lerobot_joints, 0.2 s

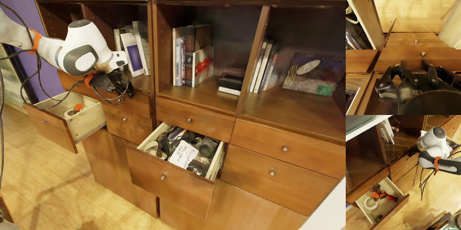R joints 6 -7 -8 -131 3 151 -8, 605 -20 -31, 44 2 -90, -6 100 0, 67. Camera 101 -595 320, 72 44 -53, 53 -85 2
{"j1.pos": 5.8, "j2.pos": -7.5, "j3.pos": -8.1, "j4.pos": -131.3, "j5.pos": 3.3, "j6.pos": 150.8, "j7.pos": -7.7, "grip.pos": 76}

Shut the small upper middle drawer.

{"j1.pos": 6.4, "j2.pos": -2.1, "j3.pos": -8.3, "j4.pos": -126.0, "j5.pos": 5.4, "j6.pos": 152.6, "j7.pos": -9.4, "grip.pos": 75}
